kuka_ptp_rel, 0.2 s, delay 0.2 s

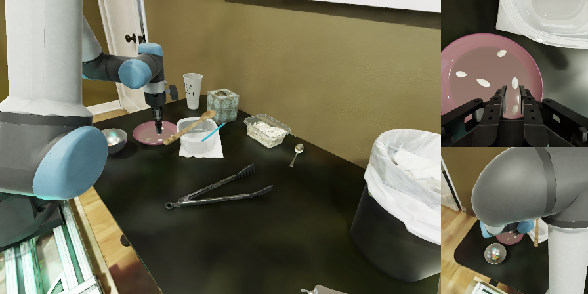R joints -316 -116 -125 -28 90 67, 435 234 63, 0 0 -100, -40 -92 0, 17. Camera 117 -469 501, 56 60 -57, 76 -65 7

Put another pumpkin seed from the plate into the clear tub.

PTP_REL {A1 0.00, A2 -1.32, A3 -0.03, A4 1.34, A5 0.01, A6 0.08}
GRIP(16.8)
